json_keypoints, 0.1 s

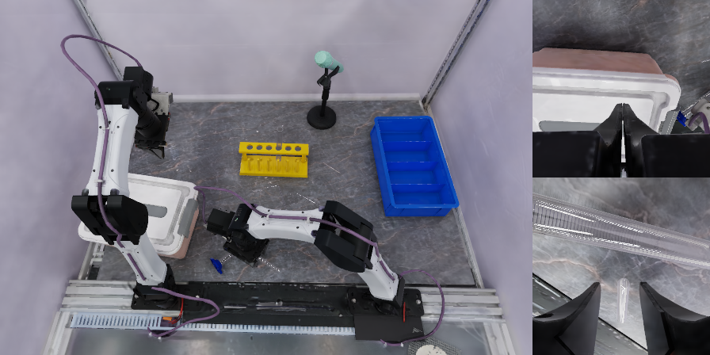R 117 56 19, 3 7 -100, 86 -51 -1, 38. L 335 311 247, 24 -1 -97, -7 -100 0, 0. Camera -154 -13 967, 50 4 -87, 3 -100 -4
{"right": {"points": [113.2, 48.1, 138.6, 92.2, 70.8, 19.1, 141.7, 41.4, 18.7]}, "left": {"points": [305.5, 313.2, 363.7, 333.8, 301.5, 247.2, 335.3, 321.4, 247.3]}}

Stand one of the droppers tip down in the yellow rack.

{"right": {"points": [111.1, 43.2, 131.5, 89.9, 63.3, 11.5, 139.7, 33.2, 11.8]}, "left": {"points": [305.3, 313.1, 363.7, 333.7, 301.3, 247.3, 335.2, 321.3, 247.4]}}
